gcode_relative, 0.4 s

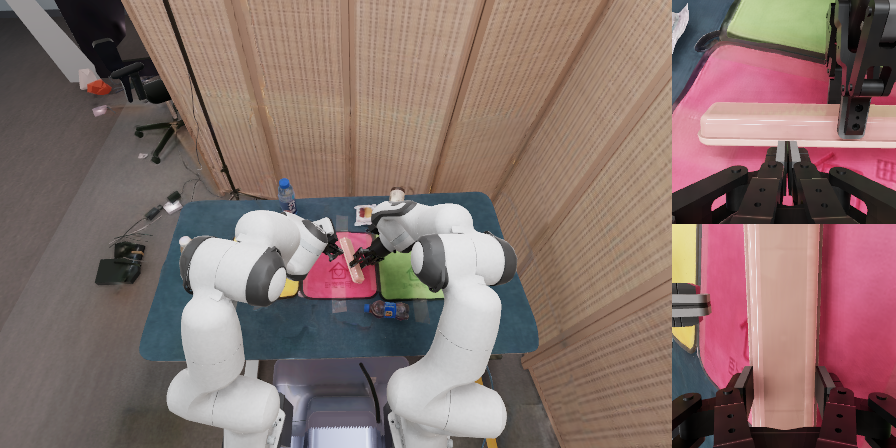R 510 -75 44, -20 68 -71, 20 -68 -71, 41. L 546 -3 84, 16 -55 -82, -96 -28 0, 1. Camera -116 -26 1214, 57 3 -82, 1 -100 -2

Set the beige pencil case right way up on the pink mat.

T1 G91 G1 X0.0 Y0.0 Z0.0 A0.0 B0.0 C0.0 S0.8
T2 G91 G1 X0.4 Y-0.1 Z-0.1 A0.0 B0.0 C0.0 S0.0
